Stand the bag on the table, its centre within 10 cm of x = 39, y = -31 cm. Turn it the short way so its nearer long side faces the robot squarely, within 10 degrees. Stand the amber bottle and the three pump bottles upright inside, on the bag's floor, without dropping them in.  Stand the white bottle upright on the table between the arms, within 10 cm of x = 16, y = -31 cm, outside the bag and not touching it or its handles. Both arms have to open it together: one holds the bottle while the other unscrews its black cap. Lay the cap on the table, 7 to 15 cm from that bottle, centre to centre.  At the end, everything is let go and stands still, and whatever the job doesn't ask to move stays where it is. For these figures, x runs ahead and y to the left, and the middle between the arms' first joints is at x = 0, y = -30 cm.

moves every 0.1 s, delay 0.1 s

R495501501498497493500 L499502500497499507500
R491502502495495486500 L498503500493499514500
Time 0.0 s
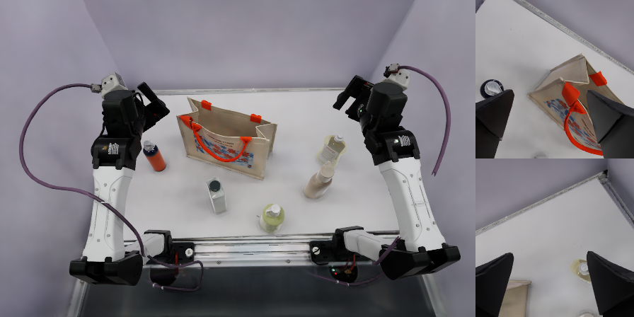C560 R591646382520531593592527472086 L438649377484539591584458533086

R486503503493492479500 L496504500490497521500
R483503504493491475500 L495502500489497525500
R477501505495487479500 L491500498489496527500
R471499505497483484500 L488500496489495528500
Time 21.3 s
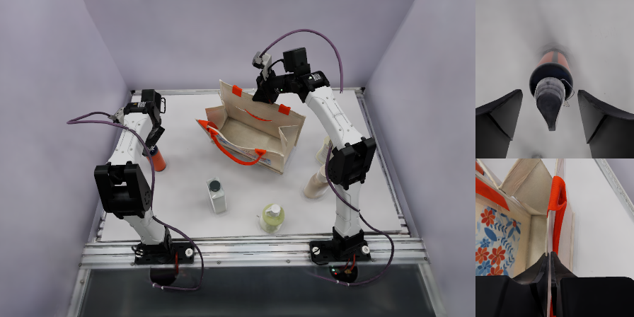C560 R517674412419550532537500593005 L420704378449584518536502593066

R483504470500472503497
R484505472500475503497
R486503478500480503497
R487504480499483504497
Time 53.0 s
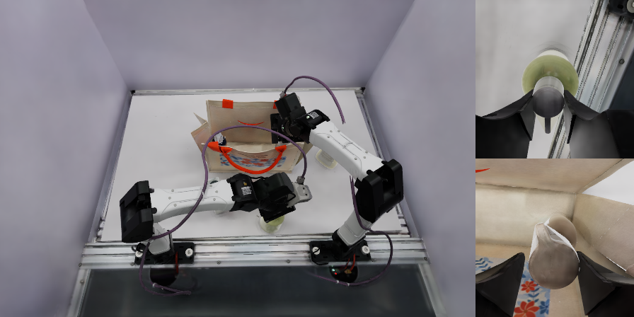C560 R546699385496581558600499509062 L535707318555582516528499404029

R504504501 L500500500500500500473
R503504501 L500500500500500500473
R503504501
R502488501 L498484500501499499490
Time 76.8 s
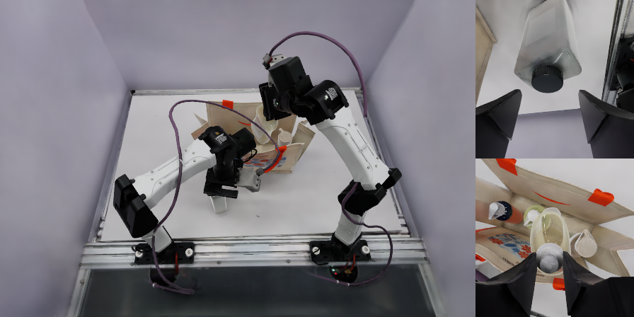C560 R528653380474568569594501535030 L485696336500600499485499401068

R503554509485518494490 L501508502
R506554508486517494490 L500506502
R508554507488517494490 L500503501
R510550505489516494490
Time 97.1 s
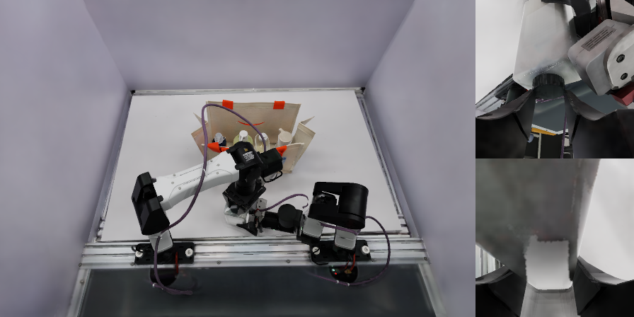C560 R504731321406522525525497597048 L502698317498600498575500434035

R499501496498499500460 L503502506
R499501496 L503502506503488499490
R500501497 L503502507503475499490
R500501497 L502502507503464499490
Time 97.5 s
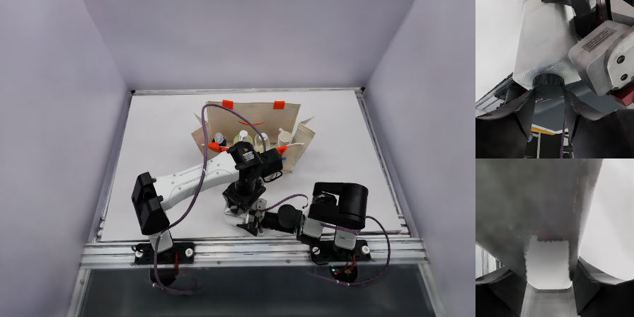C560 R504731320406522525525496597047 L502698317498600497577500436035

R500501498 L502502508504456499490
L502501509504453499490
R501501502 L502501510505451500490
R501500502 L501501511505451501490
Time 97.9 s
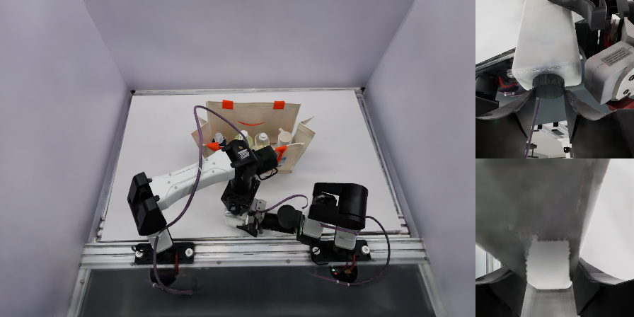C560 R504731319405522523523497597047 L502699316499600495594499467035

R501500502 L500501511506451502490
R501500503 L500501511506452502490
R501500504 L499500511506451502490
R501500505 L499500512506450502490
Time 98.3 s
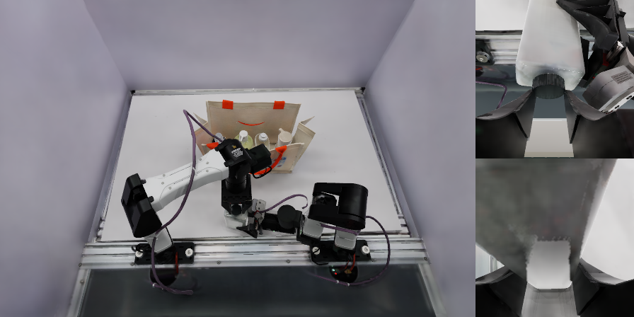C560 R503731318405522521521499598047 L502699316500600495600500508035

R502500506501503500490 L499500512506449502490
R502500506501503500490 L498498512506456502490
R502500506501503500490 L498497512506462502490
R501500505 L498494512506470502490
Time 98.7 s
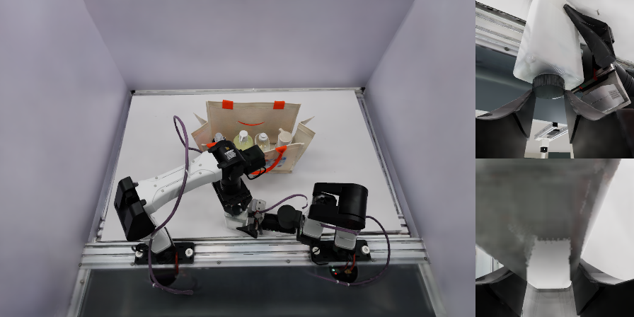C560 R503731318405522520521499598047 L502699316500600495588502548035

R501500504 L497492511506474502490
R501500504 L496489511506482501490
R501499504 L496486510506489501490
R501500504 L495486510507494500490
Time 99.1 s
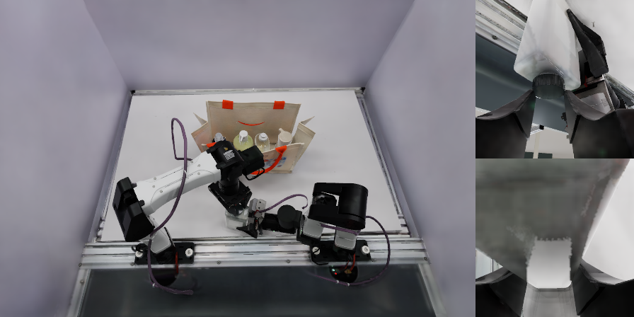C560 R503731318405522521522500598047 L503698316499600495575504567035

R501500503 L495484509507497500490
R501500503 L495483509507499500490
R501499503 L495482509507500500490
R501499503 L495483509507500500490
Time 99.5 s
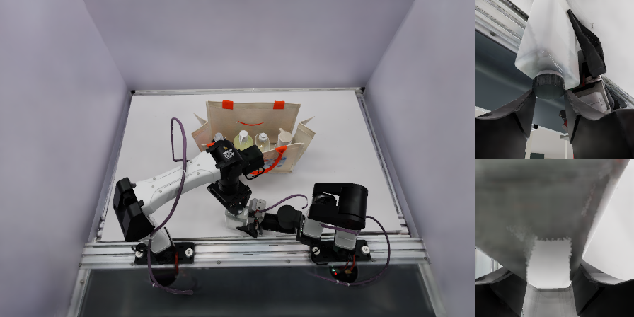C560 R504731318405522521522500598046 L503697316499600495572504570035

R501500503 L495486509507501500490
R501500503 L495488509506501500490
R500500502 L495489509506501500490
R500500502 L496489509507501500490
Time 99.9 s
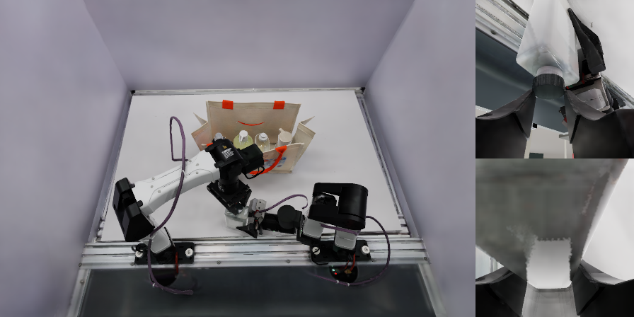C560 R504731318405522522522500597046 L503696316499600495571504570035

L496490509506501500490
R499500498 L499493510507501499490
R498499494500496500490 L503495511507501497490
R498500492500495500490 L505497510506501497490
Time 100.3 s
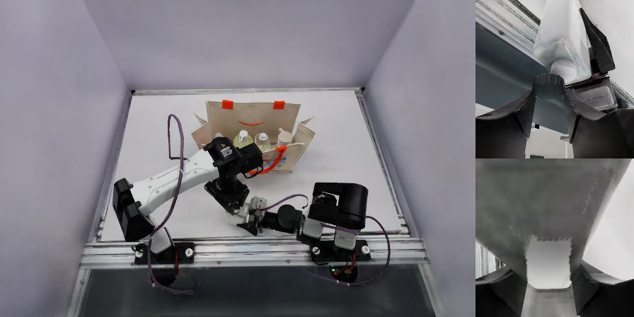C560 R504731321406522527527498596046 L501694316496600495571506570035

R498500492500495500490 L505498508504501496490
R498500492500495500490 L505497506503500496490
R498500493500496500490 L505498504502500496490
R498500494500496500490 L504498502502500497490
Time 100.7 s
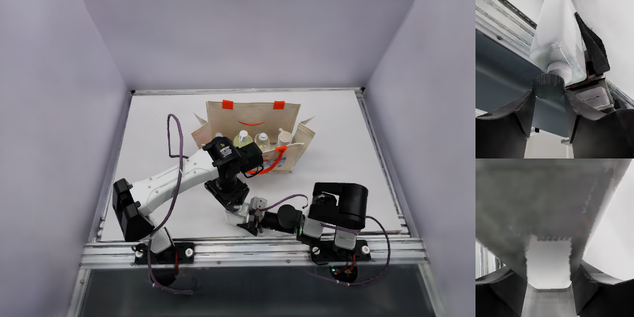C560 R504731321406522526527498596046 L501694317497600498572504569035

R498500494499497500490 L502499501
R499500495
R499500496
R499500496
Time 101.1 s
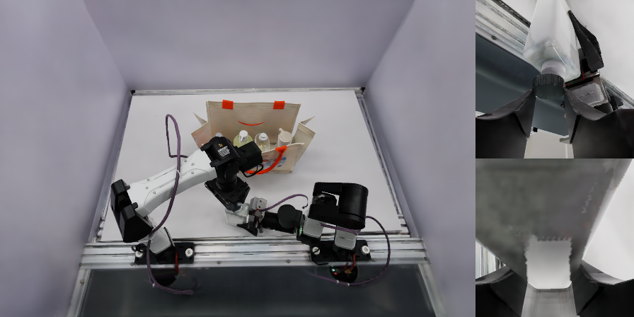C560 R504731320406522526526497597046 L502693318499600500572500569035

R499500496
R499500497 L499502499
R499500498
hold
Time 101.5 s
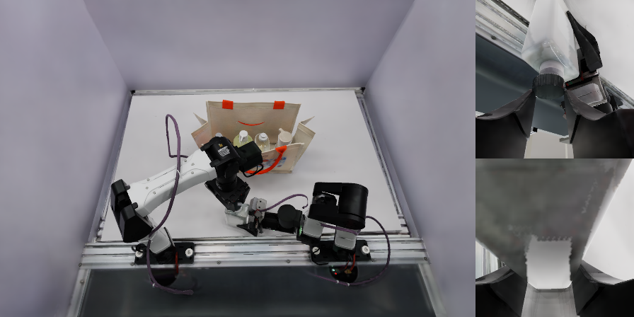C560 R504731320406522524524497597046 L502693318499600500572500569035

hold
hold
R500500499499500500535
R500500499499500500535
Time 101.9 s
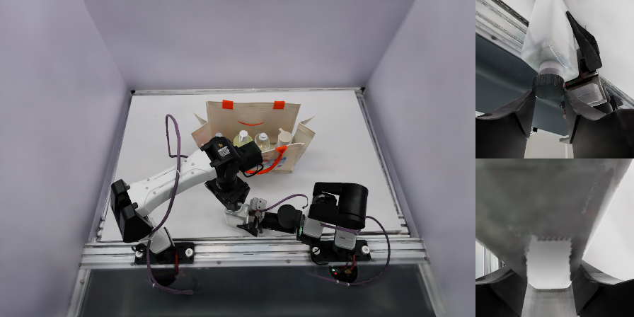C560 R504731320405522524524498597046 L502693318499600500572500569035

R500500499499500500533
R501501502
R501502503
R501502504
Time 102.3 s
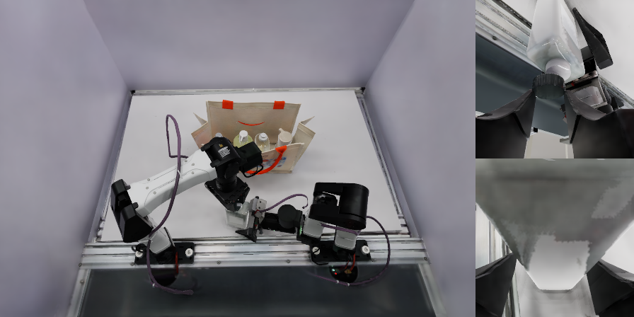C560 R504731319405521522522499598080 L501693318499600500572501569035

R501502504
R509497501 L489499509497498498490
R516491499 L478498519495497496490
R520489498500502498500 L472497523493497494490
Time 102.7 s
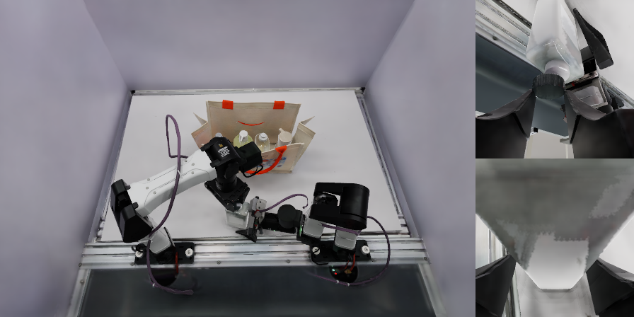C560 R504730318405521522522499598080 L500694319499600499571502570035

R524491497499502497500 L469502521494499494490
R526497497498502494500 L470509514495502494490
R528504497497502492500 L472514510496504495490
R533501496497502491500 L478523505498504496490
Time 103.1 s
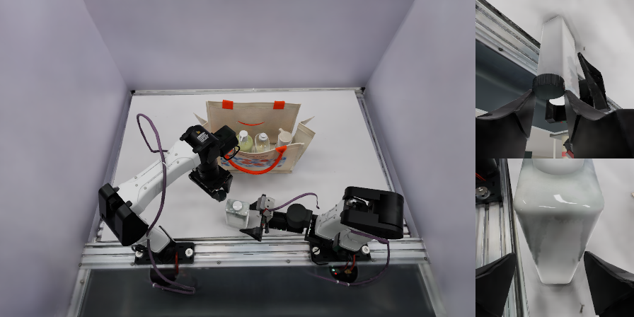C560 R508721317404516522522498597080 L488695327502600494565503576035

R536498494497501490500 L484531502501504497490
R538498493496501489500 L489537498502505498490
R539501492495500487506 L494539498503504499490
R539513490494500482506 L497540502505503498490
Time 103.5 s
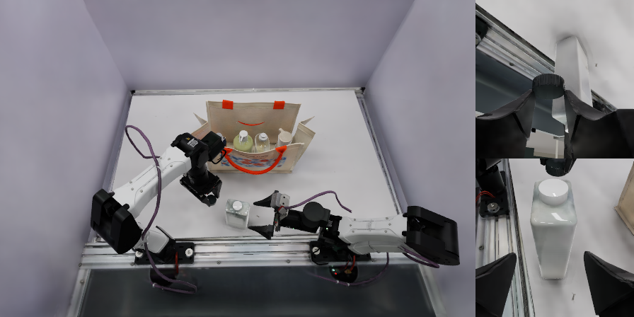C560 R516707316403509524524497597080 L481706326501600491566506575035

R537515490493499480505 L497541503506502499490
R526517492494499483500 L497542505506502499490
R516522495495499485500 L498542508507502500490
R509531498495499485500 L499542509507502500490
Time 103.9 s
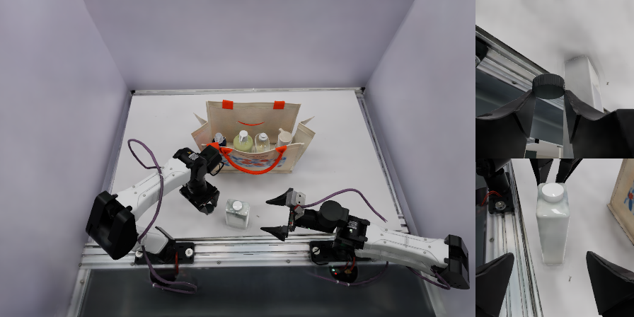C560 R525702314404513524524498597085 L478719323500600492567506574035

R505525499496499488500 L499543510507502500490
R503515500498500493500 L500544510506502500490
R501510501499500495500 L502538511505502500490
R500505501 L504531511504502499490
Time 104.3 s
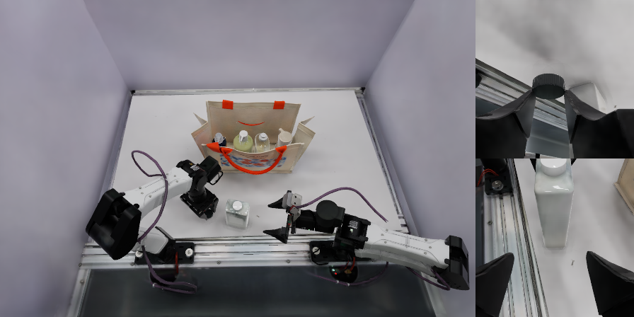C560 R527708313406523523524500597085 L476732323498600496568504573035

R500501502 L505520511504501499490
R499498501 L504513510503501499490
R499496501 L502509507
R499495501 L501509504
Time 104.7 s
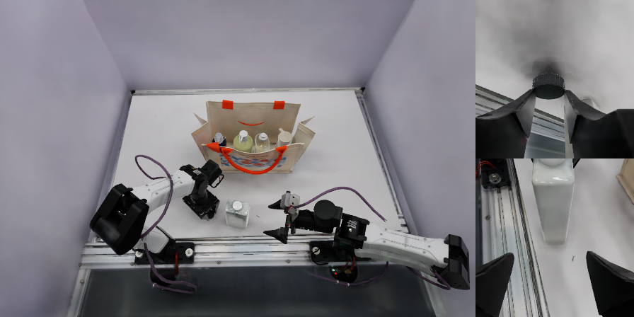C560 R527710313406526523524500597085 L477738325500600499568501573035

R499496501 L499508502500501501519
R499497501 L499506501500501501519
L499505501500501501518
L498504501
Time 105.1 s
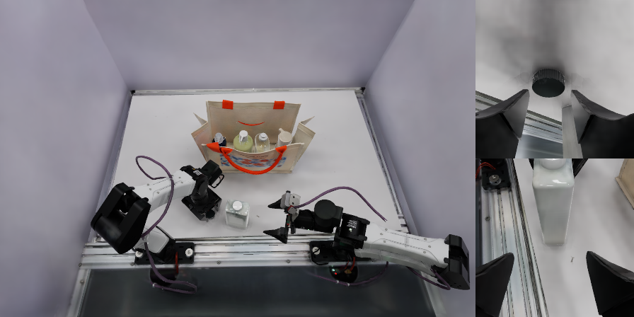C560 R527709314406526523524499597085 L477739325500600500568500573051

L498503501
L498503501
L499503501
L498488501
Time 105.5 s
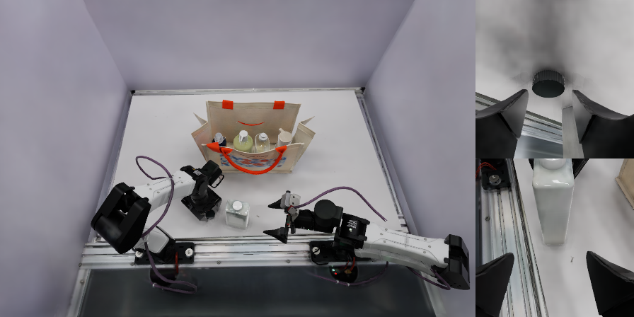C560 R527709314406526523524499597085 L477739325500600500569500573052

L498473500
L496457501500500501509
L495447502501500500509
L492448499500500500507
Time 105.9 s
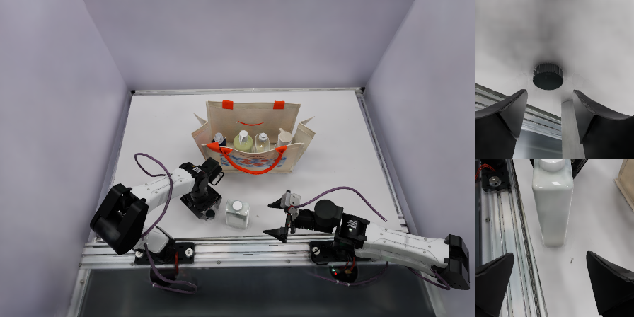C560 R526709314406525523524499597085 L477734326500600500569500573057

L490464494
L489471492497501502510
L490475492497501502510
L492472495498501501507
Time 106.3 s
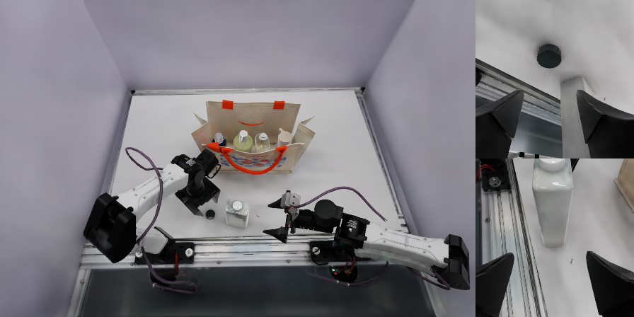C560 R526709314406525523524499597085 L475724327500600500569500573067

L494472497
L495475497
L495479496
L496481497
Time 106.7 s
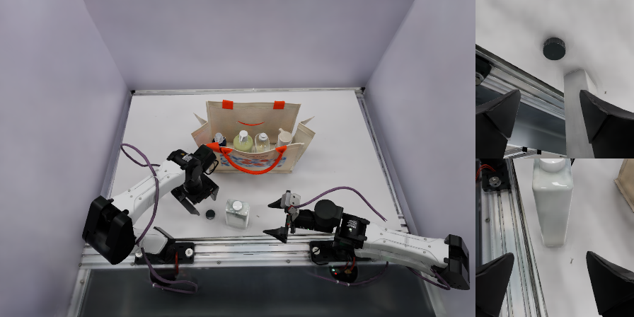C560 R526709314406525523524499597085 L474719327499600499569501572070

L496481498
L497480499
L497481499
L498484498
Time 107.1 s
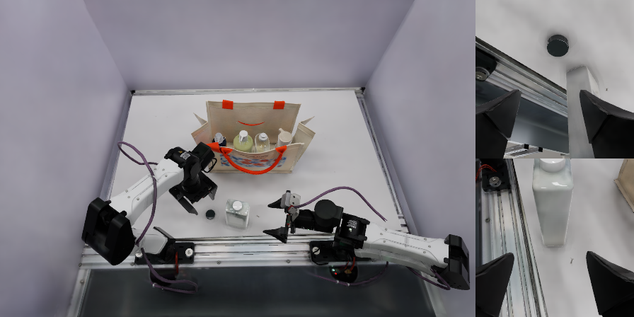C560 R526709314406525523524499597085 L473716326498600498569502572070

L499487498
L500489498
L500490499
L501490500
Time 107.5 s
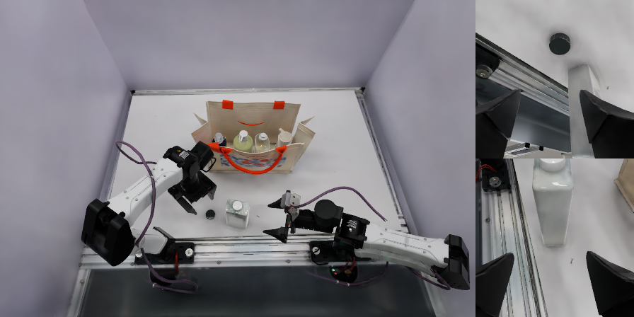C560 R526709314406525523524499597085 L472715326498600498569503572070

L501490500
L501491500
L501494500
L500498499
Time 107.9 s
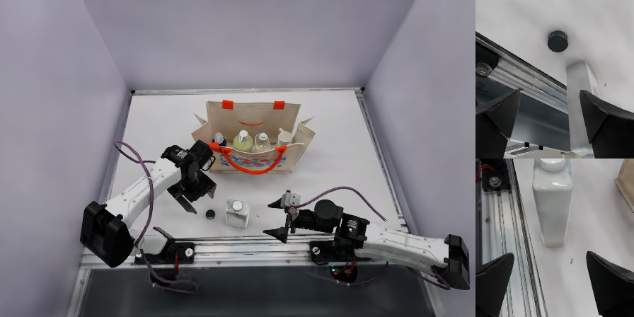C560 R526709314406525523524499597085 L472713326499600500569501572070

hold
hold
hold
hold
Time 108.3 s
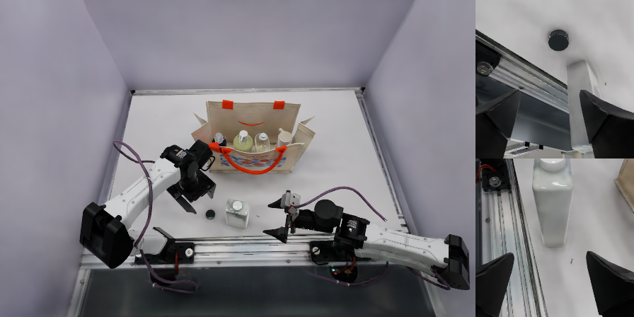C560 R526709314406525523524499597085 L472712326499600499569501572070

hold
hold
hold
hold
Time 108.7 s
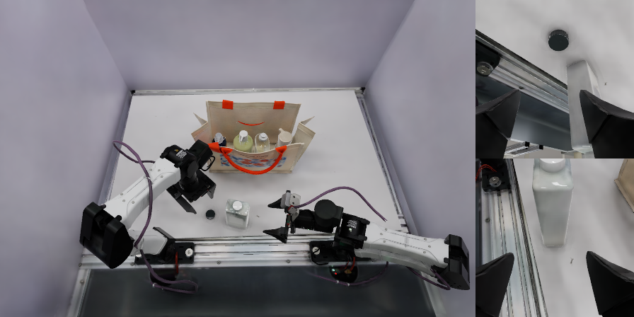C560 R526709314406525523524499597085 L472712326499600499569501572070

hold
hold
hold
hold
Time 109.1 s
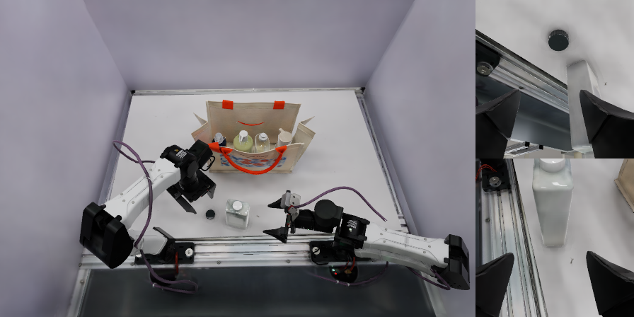C560 R526709314406525523524499597085 L472712326499600499569501572070

hold
hold
hold
hold
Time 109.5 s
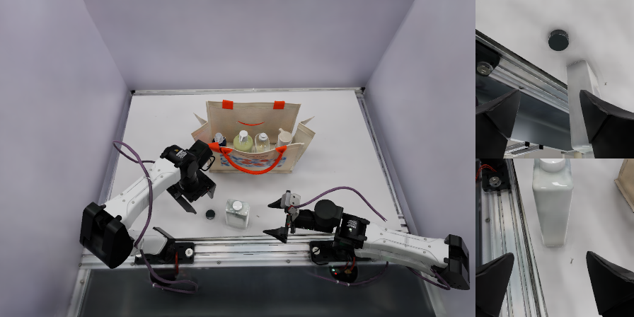C560 R526709314406525523524499597085 L472712326499600499569501572070

done
